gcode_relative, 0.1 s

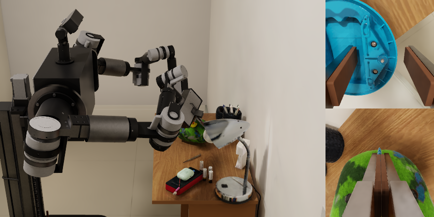R 541 99 99, 60 21 -77, -41 -75 -52, 0. L 432 423 20, 9 -8 -99, -75 65 -12, 42. Camera 376 -1780 1083, 0 90 -43, 100 0 0

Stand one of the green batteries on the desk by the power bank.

T1 G91 G1 X0.0 Y0.0 Z0.0 A0.0 B0.0 C0.0 S0.0
T2 G91 G1 X0.1 Y-0.2 Z11.5 A-0.1 B-0.1 C-0.2 S41.6
